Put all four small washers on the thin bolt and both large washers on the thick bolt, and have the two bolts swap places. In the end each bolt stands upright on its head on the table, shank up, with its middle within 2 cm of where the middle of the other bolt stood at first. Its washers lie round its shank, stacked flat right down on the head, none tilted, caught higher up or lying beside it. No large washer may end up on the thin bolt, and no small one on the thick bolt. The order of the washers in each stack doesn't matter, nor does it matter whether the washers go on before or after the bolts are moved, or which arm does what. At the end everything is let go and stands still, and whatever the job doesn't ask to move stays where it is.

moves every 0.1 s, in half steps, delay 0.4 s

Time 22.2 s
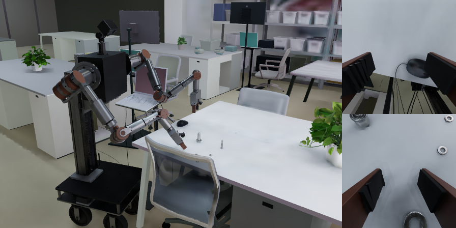C520 R516713684558581510518499402049e424667619 L547694803500600500464500407072e484664790

R490502491e493504494
hold
hold
hold
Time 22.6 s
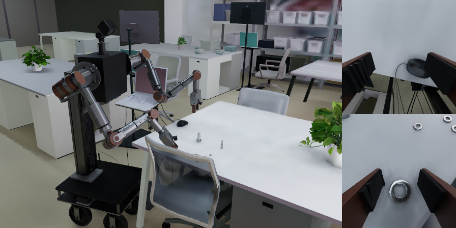C520 R508714677561579503506499400049e417671614 L547694803500600500464500407072e484664790

hold
R499500503
R500502504
R500504504
R499504503
R499504503
R500504504
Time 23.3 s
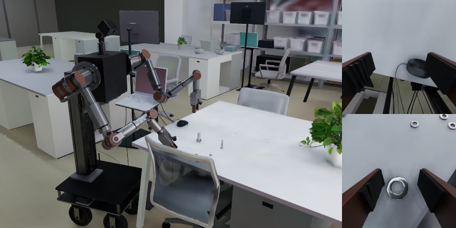C520 R507714676561579503505499400049e417671613 L547694803500600500464500407072e484664790

R500502504
R500502504
R500504504
R499504503
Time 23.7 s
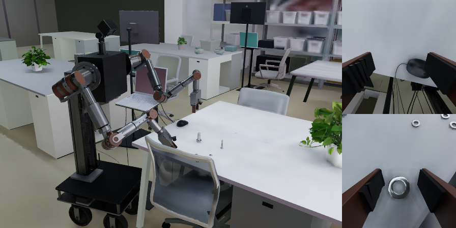C520 R507714677562579503505499400049e416671614 L547694803500600500464500407072e484664790

hold
R500502500
R501504502
hold
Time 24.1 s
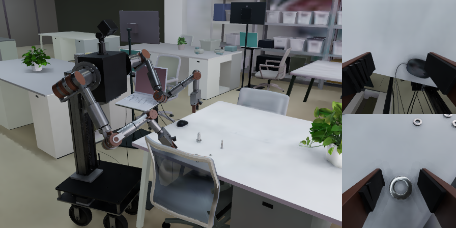C520 R507715677562579503505499400049e416672614 L547694803500600500464500407072e484664790

R498502501
R498502501
R500504500
R500504500
R500500500
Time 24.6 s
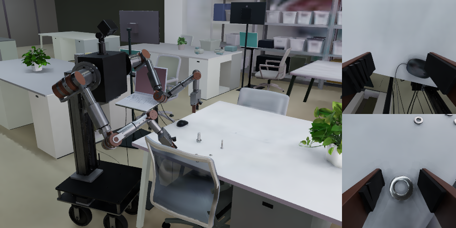C520 R507716678562579503505499400049e416672614 L547694803500600500464500407072e484664790

hold
hold
R497498499
hold
